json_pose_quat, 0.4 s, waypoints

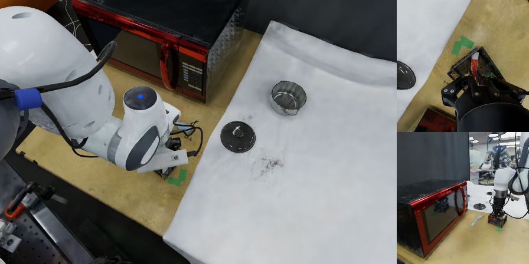R 512 -28 30, 2 0 -100, -79 62 -2, 17. Camera 347 -321 830, 34 29 -89, 65 -76 0
{"arm": {"position": [0.512, -0.028, 0.030], "rotation": [0.010, -0.439, 0.899, -0.004], "gripper": 0.017}}

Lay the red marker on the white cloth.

{"arm": {"position": [0.503, -0.036, 0.125], "rotation": [0.000, -0.414, 0.910, 0.000], "gripper": 0.000}}
